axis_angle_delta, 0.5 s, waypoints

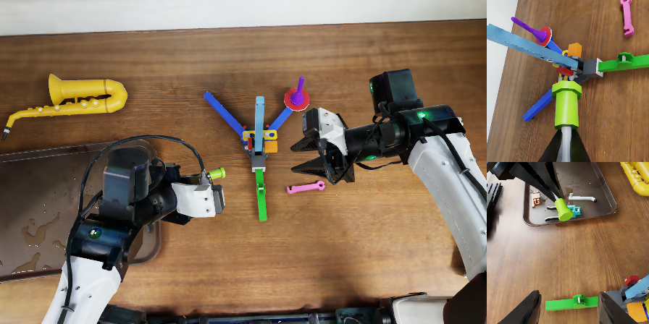R 281 -71 238, 3 87 -50, 100 -8 -7, 38. L 268 103 193, 53 -60 -60, -80 -12 -59, 6. Camera 27 35 890, 36 -1 -93, -4 -100 0

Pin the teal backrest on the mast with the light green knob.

right position: -0.1 2.9 -0.3; rotation: 0.32 -0.19 0.93 12.2
left position: -0.5 -4.1 1.8; rotation: -0.79 -0.32 -0.52 11.4; gripper: 0.0
